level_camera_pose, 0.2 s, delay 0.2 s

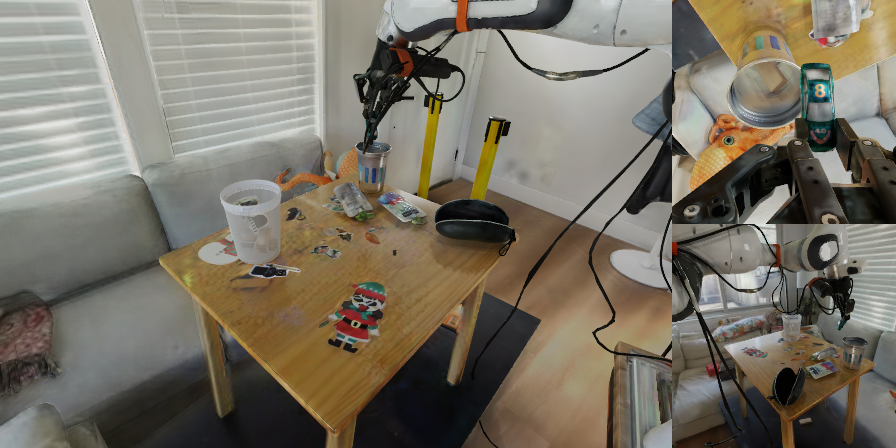R 86 219 858, -22 93 29, -93 -11 -35, 26. Camera 444, 0 53 85, 100 0 0
R522555464478593529407489465026

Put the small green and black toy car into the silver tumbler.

R523558478472588539418500443000
